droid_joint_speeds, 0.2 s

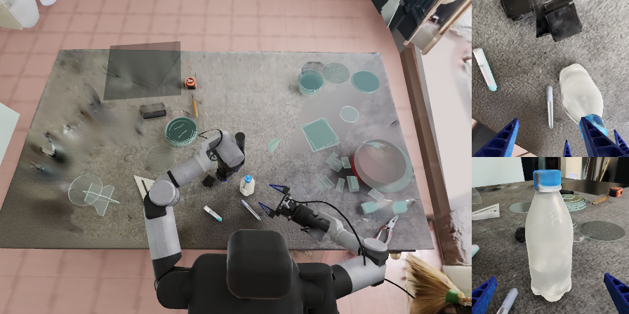R joints -29 -68 69 -97 -34 -35 -75, 373 -115 123, 53 84 -11, 85 -53 0, 102. L joints -103 41 -75 -72 102 90 -10, 428 53 247, 1 0 -100, 68 -73 1, 61. Camera 77 31 1325, 38 0 -93, 1 -100 0

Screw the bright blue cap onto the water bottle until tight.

done
